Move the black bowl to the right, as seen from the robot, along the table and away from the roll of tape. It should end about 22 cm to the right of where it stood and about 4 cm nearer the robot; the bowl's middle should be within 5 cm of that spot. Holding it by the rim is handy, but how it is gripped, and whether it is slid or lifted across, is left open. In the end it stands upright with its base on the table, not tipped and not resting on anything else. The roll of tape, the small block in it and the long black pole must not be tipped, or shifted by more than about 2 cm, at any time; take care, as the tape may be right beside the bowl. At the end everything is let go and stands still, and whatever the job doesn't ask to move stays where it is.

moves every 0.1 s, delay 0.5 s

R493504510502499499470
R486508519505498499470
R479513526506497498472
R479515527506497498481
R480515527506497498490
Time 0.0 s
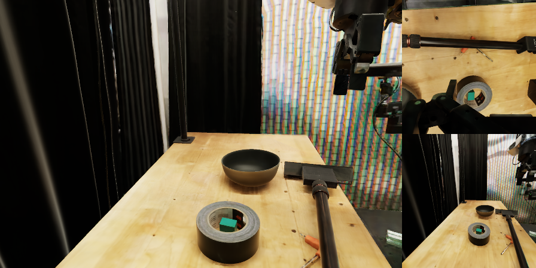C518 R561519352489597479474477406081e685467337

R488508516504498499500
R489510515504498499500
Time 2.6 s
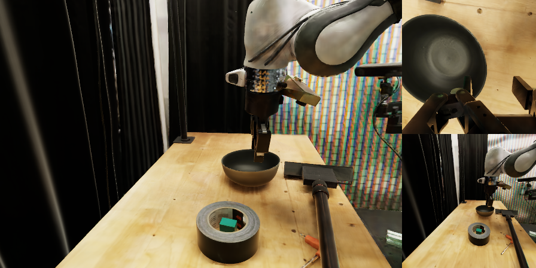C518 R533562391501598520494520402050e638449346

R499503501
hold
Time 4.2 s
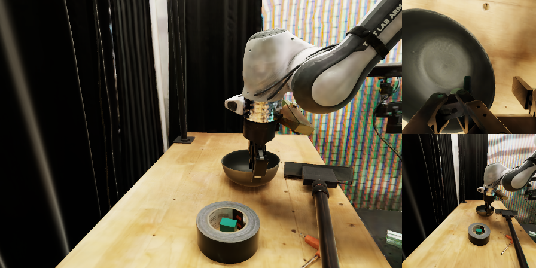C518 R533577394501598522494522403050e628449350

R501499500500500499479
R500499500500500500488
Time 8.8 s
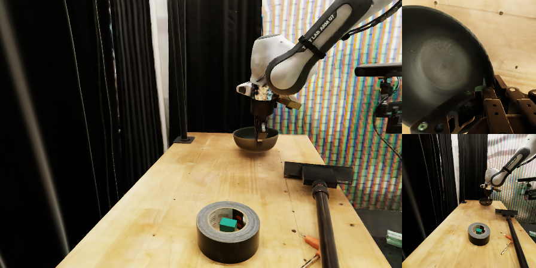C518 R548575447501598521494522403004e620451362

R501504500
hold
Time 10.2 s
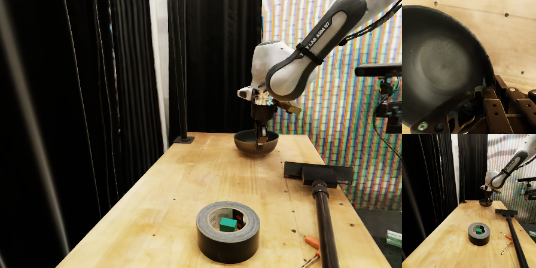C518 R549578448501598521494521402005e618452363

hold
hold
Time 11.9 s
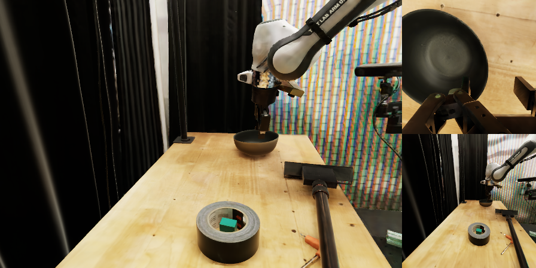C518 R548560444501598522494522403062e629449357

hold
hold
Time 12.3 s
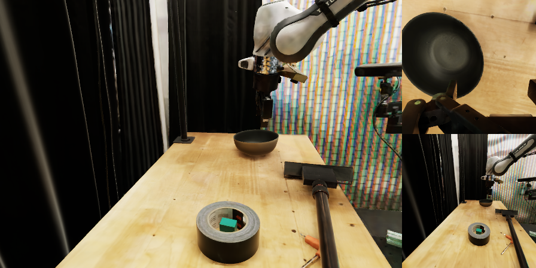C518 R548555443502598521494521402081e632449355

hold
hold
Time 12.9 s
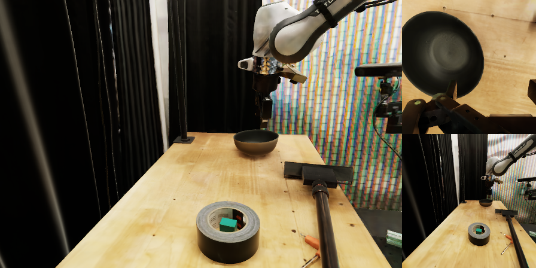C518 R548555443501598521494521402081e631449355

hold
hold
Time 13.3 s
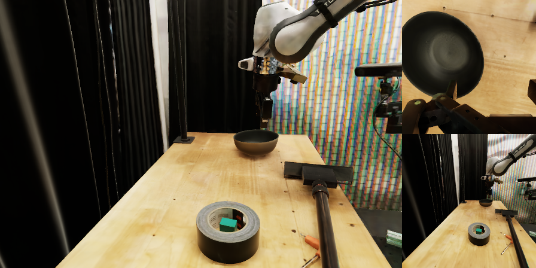C518 R548555443501598521494521402081e631449355

done
